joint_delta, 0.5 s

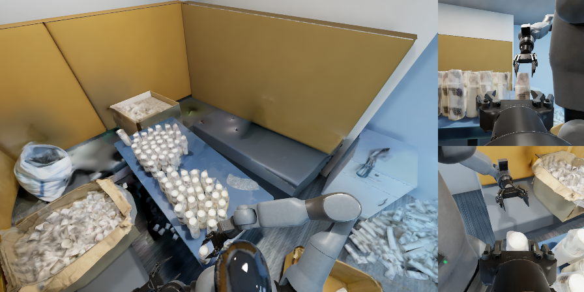R joints -105 -63 86 129 94 -12 -26, 185 121 163, -27 61 -75, 92 40 -1, 54. L joints 139 -66 -74 -117 -66 -32 82, 138 256 128, 61 -79 10, -79 -61 0, 82. Camera -43 57 1143, 68 -1 -73, 0 -100 0

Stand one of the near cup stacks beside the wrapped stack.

R561538527495599446528501 L500500500500500500500501
